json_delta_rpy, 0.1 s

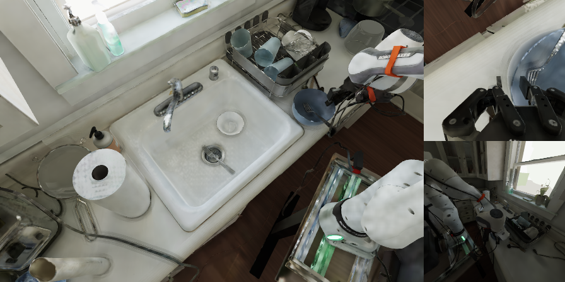R 227 -386 66, 18 6 -98, 72 68 17, 32. Camera 335 373 835, 24 -39 -89, -84 -55 1

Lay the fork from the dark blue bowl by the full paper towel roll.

{"arm": {"position": {"x": 3.0, "y": 7.4, "z": 12.3}, "rotation": {"roll": 1.0, "pitch": 3.3, "yaw": 0.8}, "grip": 0.37}}
